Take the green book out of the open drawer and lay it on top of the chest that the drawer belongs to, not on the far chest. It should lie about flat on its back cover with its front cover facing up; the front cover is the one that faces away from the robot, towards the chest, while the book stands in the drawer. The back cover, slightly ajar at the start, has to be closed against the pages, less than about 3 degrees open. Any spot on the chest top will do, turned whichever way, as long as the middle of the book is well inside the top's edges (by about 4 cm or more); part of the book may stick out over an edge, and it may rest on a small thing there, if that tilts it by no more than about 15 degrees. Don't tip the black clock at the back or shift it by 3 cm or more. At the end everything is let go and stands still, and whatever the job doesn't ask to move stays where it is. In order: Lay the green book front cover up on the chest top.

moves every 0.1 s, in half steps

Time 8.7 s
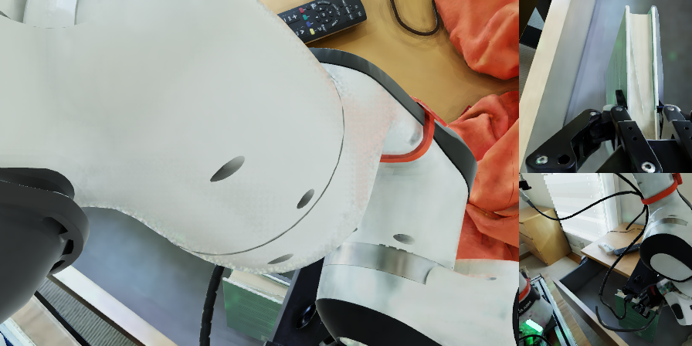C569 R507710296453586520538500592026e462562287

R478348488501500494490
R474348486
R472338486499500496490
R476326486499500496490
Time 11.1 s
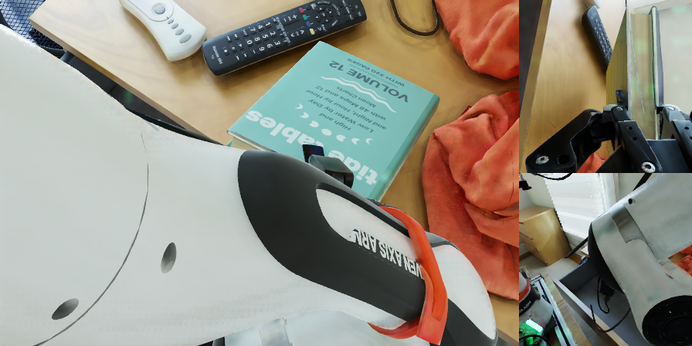C569 R509678325494542591519411542026e446552280

R507578497546504481490
R513558496537502485490
R515552496530500489490
R514542500524498492490
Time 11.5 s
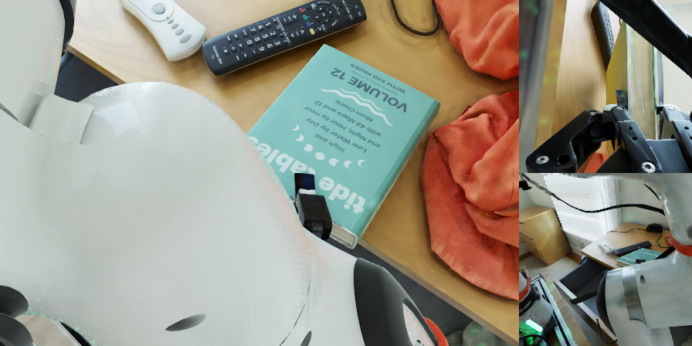C569 R509690324498528596513405528026e464562281

R512530504522498491490
R507512505519498495490
R505506505517500495490
R503500505517500497490
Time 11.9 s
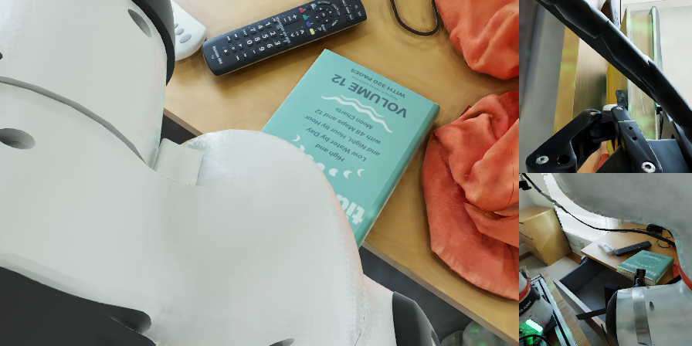C569 R510697323498522598509403522026e473571281

R503502505515500496490
R501502504512500498490
R502504502512500498490
R502506502512500498490
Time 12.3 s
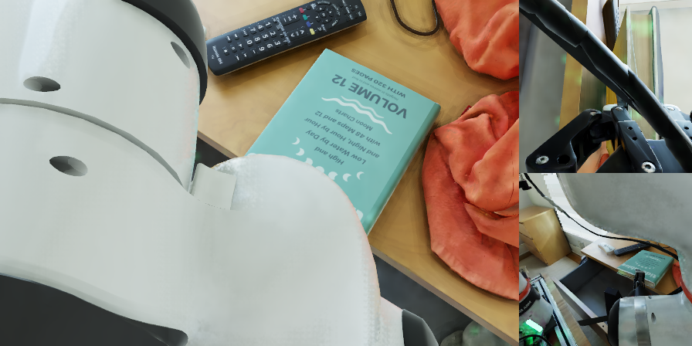C569 R509699323498518598507402518026e477575280

R502508502510500498490
R501508504510500500490
R501504504508500501490
R501500504506500501490
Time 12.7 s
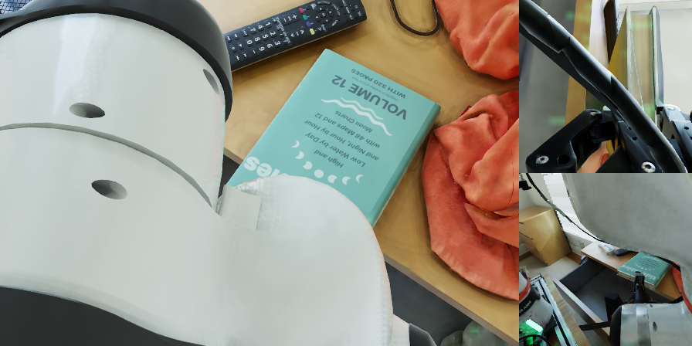C569 R510701323499515599506401515026e479578280

R501496504
R499494506
R499494506
R499494506
R499494504
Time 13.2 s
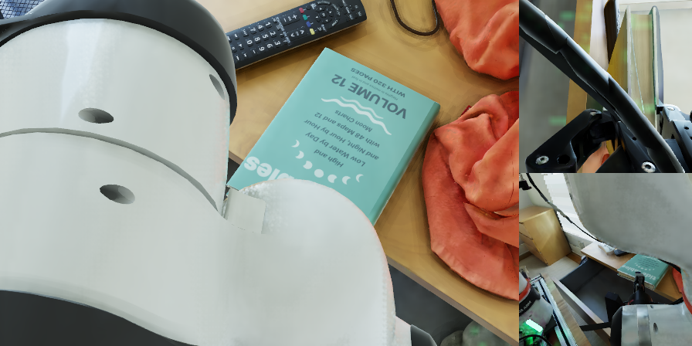C569 R510701323499515599506401515026e480578279

R500492502
R500492500
R502492500
R500492500
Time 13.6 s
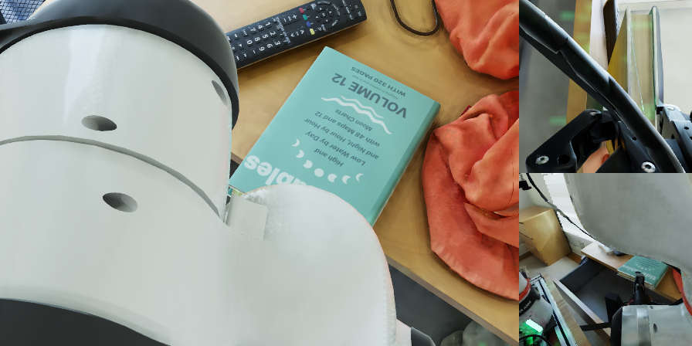C569 R510701323499514599506401514026e480578279

R500492500
R500492502
R500492502
R499500504497500504514
R499510506493500507512
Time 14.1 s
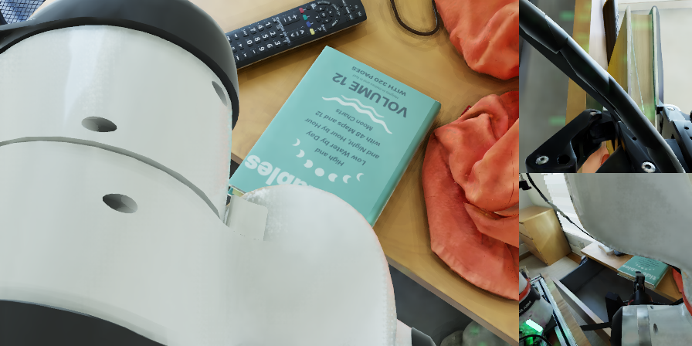C569 R510701323499514599506401514029e480578279

R501520508486500510530
R500530510480500513524
R502540514474500514535
R501544516472500514525
